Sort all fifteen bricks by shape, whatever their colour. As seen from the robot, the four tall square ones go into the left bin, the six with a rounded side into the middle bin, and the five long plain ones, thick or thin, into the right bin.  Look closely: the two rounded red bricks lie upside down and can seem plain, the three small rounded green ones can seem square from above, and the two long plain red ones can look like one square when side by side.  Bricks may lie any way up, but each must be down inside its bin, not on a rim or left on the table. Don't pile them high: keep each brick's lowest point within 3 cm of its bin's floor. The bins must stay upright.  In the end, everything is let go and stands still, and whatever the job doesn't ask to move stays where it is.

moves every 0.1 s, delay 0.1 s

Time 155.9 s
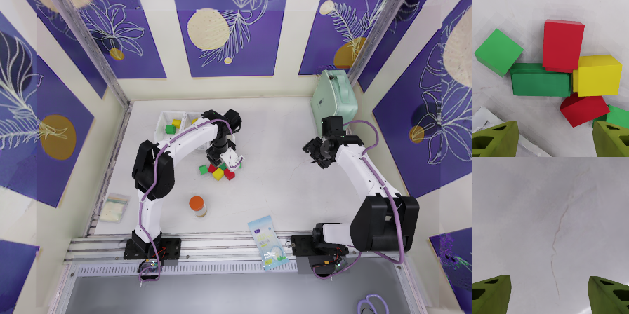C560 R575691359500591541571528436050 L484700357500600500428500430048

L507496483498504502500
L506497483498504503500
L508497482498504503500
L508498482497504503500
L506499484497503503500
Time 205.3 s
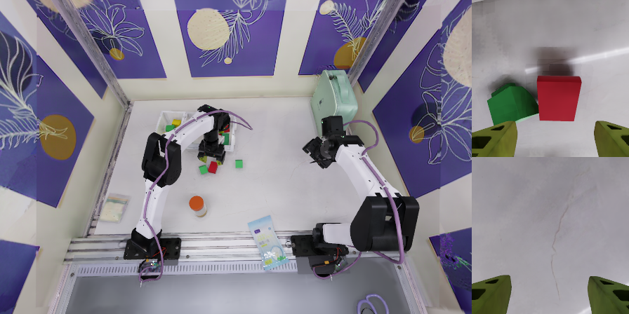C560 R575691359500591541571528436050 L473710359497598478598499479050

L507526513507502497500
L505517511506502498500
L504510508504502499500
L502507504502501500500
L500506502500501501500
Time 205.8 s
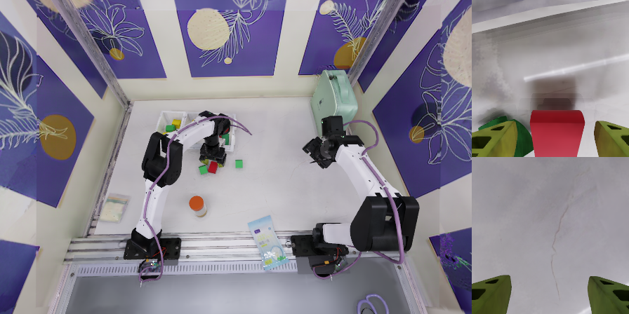C560 R575691359500591541571528436050 L474716360499598482597497478050

L500505501
L500505501
L500505502
L500505502
L500505501
L500505501
L500505502500501501493
L500505502500501501493
L500505501500501501486
L501504501500500501486
L501502502501500500486
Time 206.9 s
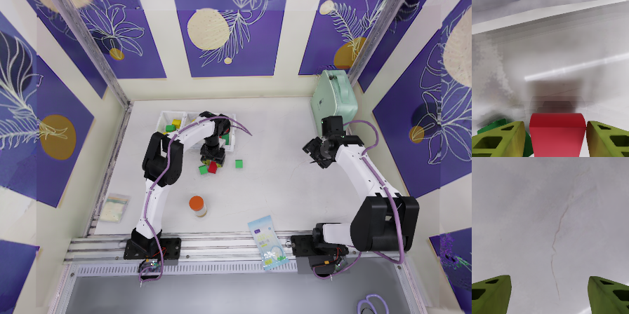C560 R575691359500591541571528436050 L474717360498598481597497477036

L501501502501500500486
L501500502501500500486
L501501502501500500493
L501500502501500500493
L501486502503500499493
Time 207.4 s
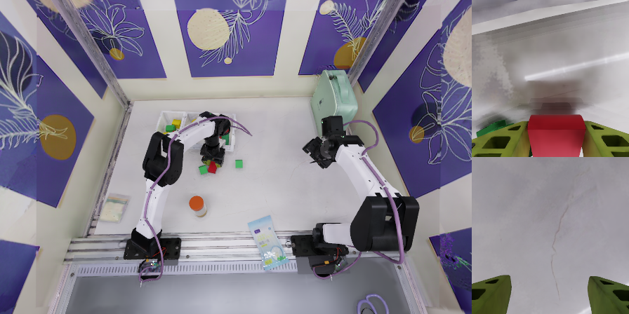C560 R575691359500591541571528436050 L474717360498598481597498477031

L501472502505500498490
L501458502506500497490
L500445501508500496490
L499434499508499495490
L497428496508499495490
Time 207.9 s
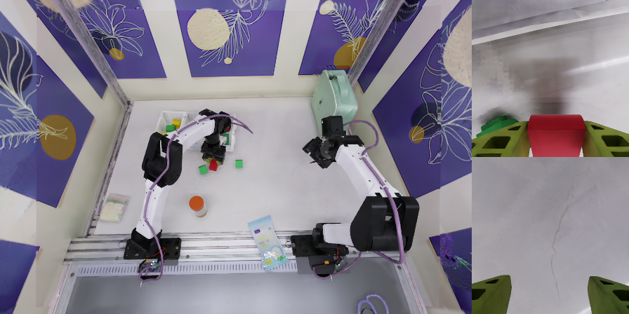C560 R575691359500591541571528436050 L475712362500599485597496476031

L494430498508503495490
L491435499508507495490
L487446505508514495490
L483454510509519495490
L480460515509523495490
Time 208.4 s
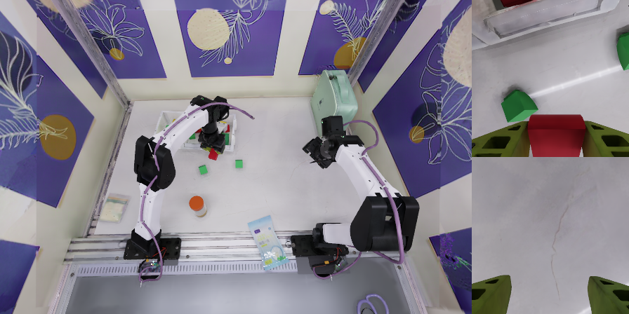C560 R575691359500591541571528436050 L477694365506600496594493467031

L478461517510524494490
L481460519511526494490
L483462518511527495490
L485463518512528495490
L486468517511528495490
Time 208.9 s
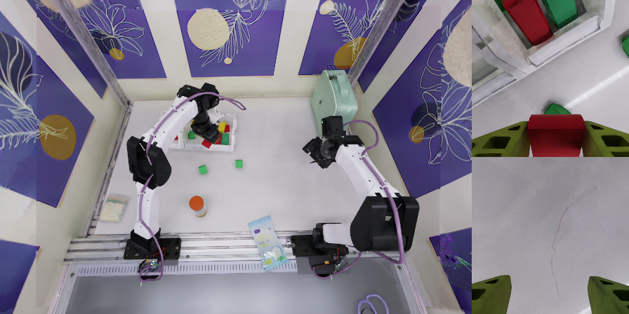C560 R575691359500591541571528436050 L471685375511599506580494441031

L485475517510528496490
L487478519510527495490
L489484519510528495490
L491490520510528495490
L493495523511528495490
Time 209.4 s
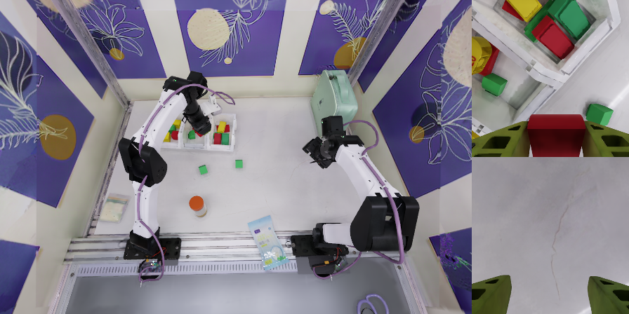C560 R575691359500591541571528436050 L465678382515598514557503418031

L495496527513528495490
L495499529514528495490
L495501530515528495490
L495505530515527496490
L495509527513525496490
